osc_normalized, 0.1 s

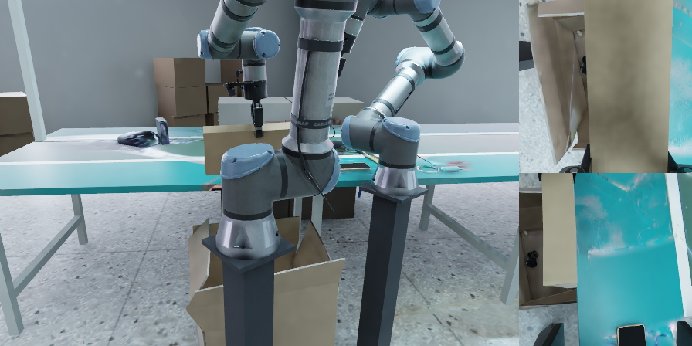R 221 -178 347, 35 9 -93, 78 -58 24, 87. L 310 36 188, -6 -4 -100, 84 -54 -3, 50. Camera -607 744 432, 75 -58 -31, -61 -79 1

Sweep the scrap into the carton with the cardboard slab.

[0.000, 0.000, 0.000, 0.000, 0.000, 0.000, -1.00, 0.141, 0.135, -0.020, -0.043, -0.043, 0.004, 0.82]
